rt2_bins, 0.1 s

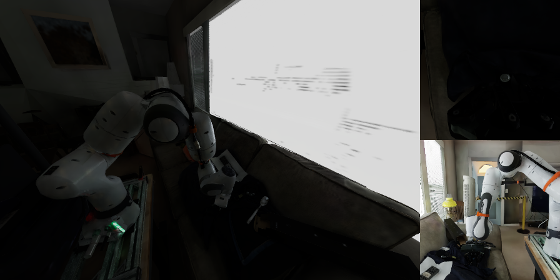R 492 -41 46, -5 10 -99, 99 11 -4, 26. Camera 270 -455 794, 31 82 -48, 93 -36 0

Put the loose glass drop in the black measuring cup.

0 129 128 128 128 128 128 255
